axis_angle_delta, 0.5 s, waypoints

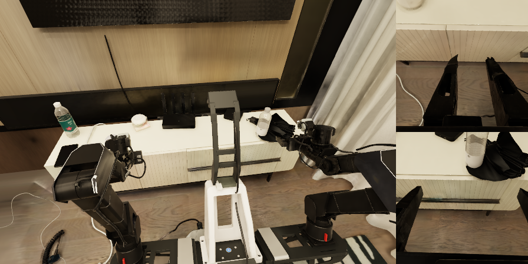R 267 -325 514, 93 3 -37, 3 -100 0, 101. L 290 345 457, 83 2 -56, 5 -100 4, 27. Camera -294 131 1066, 75 -8 -65, -11 -99 0

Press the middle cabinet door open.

right position: 10.1 -0.3 -1.1; rotation: 0.18 -0.30 0.94 6.2
left position: 7.8 1.4 -7.7; rotation: 0.02 0.99 0.16 1.3; gripper: 0.0
